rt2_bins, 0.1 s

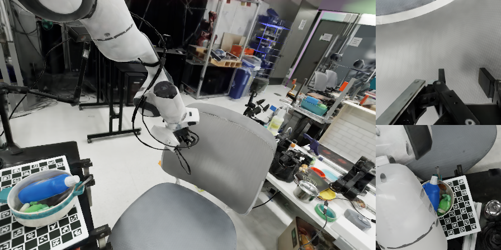R 743 143 177, 52 16 -84, -29 96 0, 49. Camera 312 -400 657, 54 69 -49, 84 -50 22

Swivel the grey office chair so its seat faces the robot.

0 136 125 128 128 126 121 116
